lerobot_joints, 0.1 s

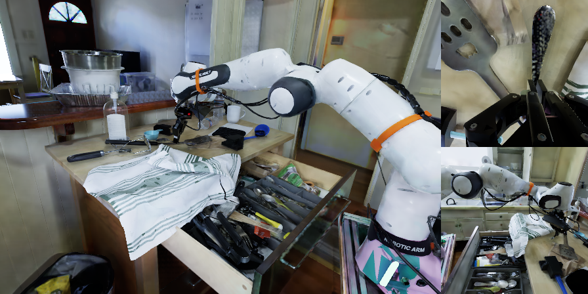R joints -13 58 -13 -52 22 122 -40, 804 -254 45, 24 5 -97, -20 98 0, 9. Camera 242 649 442, 34 -87 -37, -92 -38 6
{"j1.pos": -12.7, "j2.pos": 58.4, "j3.pos": -13.0, "j4.pos": -52.1, "j5.pos": 21.8, "j6.pos": 121.5, "j7.pos": -40.0, "grip.pos": 10}

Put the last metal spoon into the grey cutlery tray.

{"j1.pos": -12.0, "j2.pos": 55.4, "j3.pos": -14.3, "j4.pos": -52.7, "j5.pos": 20.6, "j6.pos": 118.2, "j7.pos": -38.2, "grip.pos": 0}
